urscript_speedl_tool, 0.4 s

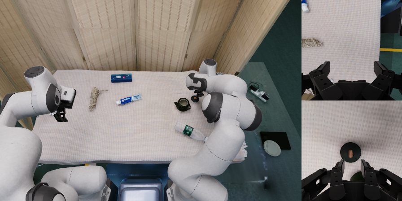R 355 1064 751, 1 100 3, 17 3 -98, 33. L -413 831 458, 0 100 3, -3 3 -100, 85. Camera 1156, 2 84 54, 100 -2 0

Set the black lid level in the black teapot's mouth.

speedl(in_tool([0.013, -0.002, 0.015, -0.04, -0.02, -0.03]), a=5) # right
rq_move(154) # right
speedl(in_tool([0.000, 0.000, 0.000, 0.00, 0.00, 0.00]), a=5) # left
rq_move(0) # left
